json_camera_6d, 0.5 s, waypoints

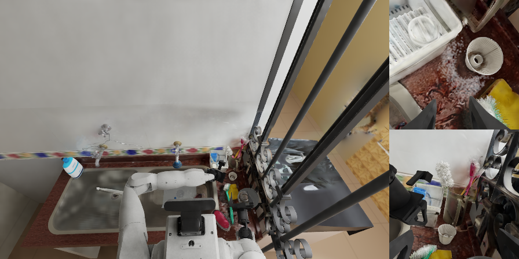R 269 387 1023, 2 -77 63, 97 -13 -19, 89. L 196 336 1233, 48 25 84, 80 27 -53, 35. Camera 1220, -2 -68 -73
{"right": {"position": [0.269, 0.387, 1.023], "rotation": [-0.226, -0.621, -0.751, 0.974, -0.126, -0.190], "gripper": 0.089}, "left": {"position": [0.196, 0.336, 1.233], "rotation": [0.360, -0.930, 0.074, 0.802, 0.269, -0.533], "gripper": 0.035}}

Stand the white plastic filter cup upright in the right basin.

{"right": {"position": [0.268, 0.387, 1.023], "rotation": [-0.227, -0.620, -0.751, 0.974, -0.128, -0.189], "gripper": 0.089}, "left": {"position": [0.252, 0.320, 1.246], "rotation": [0.291, -0.952, 0.098, 0.828, 0.199, -0.524], "gripper": 0.027}}
